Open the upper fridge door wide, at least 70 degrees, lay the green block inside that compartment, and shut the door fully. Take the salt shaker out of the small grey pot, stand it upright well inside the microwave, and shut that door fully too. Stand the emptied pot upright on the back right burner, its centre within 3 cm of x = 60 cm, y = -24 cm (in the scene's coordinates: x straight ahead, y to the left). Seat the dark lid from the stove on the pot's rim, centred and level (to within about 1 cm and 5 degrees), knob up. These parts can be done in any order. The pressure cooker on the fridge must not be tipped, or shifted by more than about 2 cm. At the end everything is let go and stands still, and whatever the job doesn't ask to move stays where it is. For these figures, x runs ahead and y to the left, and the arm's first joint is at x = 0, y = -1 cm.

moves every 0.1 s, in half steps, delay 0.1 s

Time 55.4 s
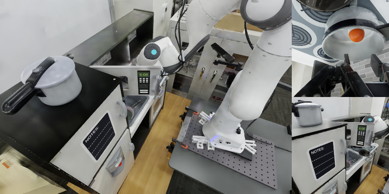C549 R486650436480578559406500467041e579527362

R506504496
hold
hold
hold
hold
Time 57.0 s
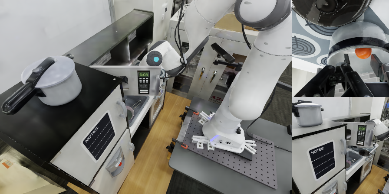C549 R489657435481578559405501468041e576528364

R478522514
R478522514
R479522512
R482522511
R487520506
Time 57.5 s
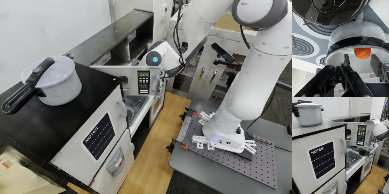C549 R488658436481578560405500468041e575529364

R492514504498500499460
R496506499498500499460
R499498497499500502460
R502494494499500502472
R504494495500500500473
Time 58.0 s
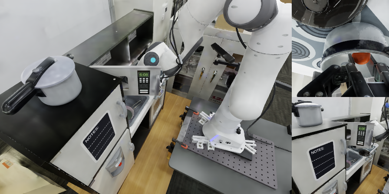C549 R486661437481579559405500468028e572530366

R504494495500500500473
R504494495
R506494496
R506494496
R505494497
R504484499
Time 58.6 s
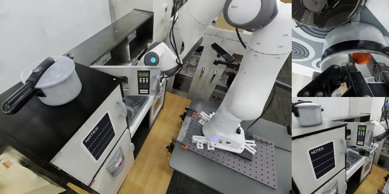C549 R486661437480579558405500468028e572530366

R504472499
R506456502
R508444503
R515430501503494499490
R524424498503490499490
R532420494504486499490
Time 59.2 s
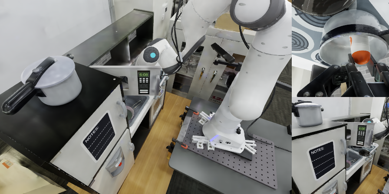C549 R484655438479578559405499468028e575529365

R535420491503486499490
R540422482503486499490
R500500500500500500490
R500500500
R497514501
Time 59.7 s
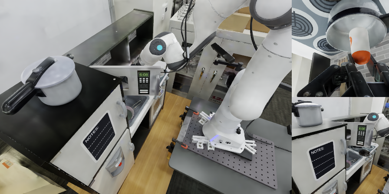C549 R487644437475577559408499462028e584526360

R497514501
R497514501
R497514501
R504510501501500498490
R511504499501498498490
R518498496501494498490
R525488496500492500490
R531472489500488500490
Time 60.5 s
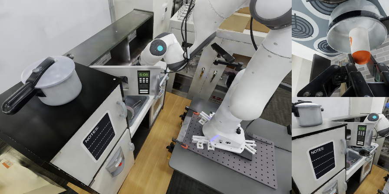C549 R488645437475577559408499462028e585525360

R539454486502486501490
R545442479503482499490
R551436475503482499490
R546446476502484501490
R541458478500488500490
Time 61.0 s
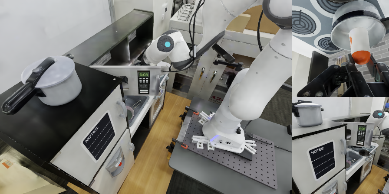C549 R492639434470577556411499454028e591524357

R532472486500492500490
R522482492
R516488497
R513490500
R512490502
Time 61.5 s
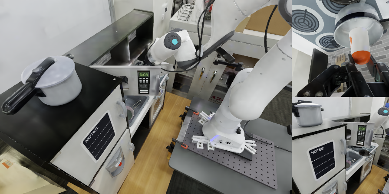C549 R495636432468577555413499451028e598524354

R512490502
R510490501
R508490501
R505494497
R501496496
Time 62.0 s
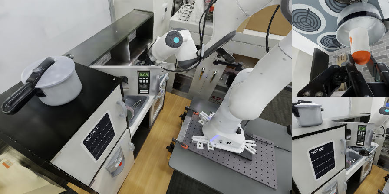C549 R496635432467577555413499450028e599524353

R497500497
R496502499
R497502501
R499502504
R499502504
